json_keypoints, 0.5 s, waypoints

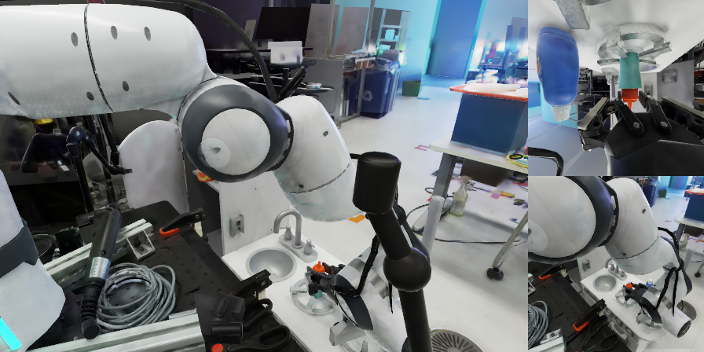R 611 -1 100, 24 92 -33, -97 25 0, 43. Camera 126 -460 677, 51 75 -42, 83 -56 0
{"arm": {"points": [582.8, -111.3, 139.0, 641.6, -9.4, 99.8, 580.7, 6.5, 100.1]}}

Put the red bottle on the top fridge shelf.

{"arm": {"points": [583.0, -110.6, 150.1, 621.9, -3.6, 111.1, 602.6, 1.6, 111.2]}}
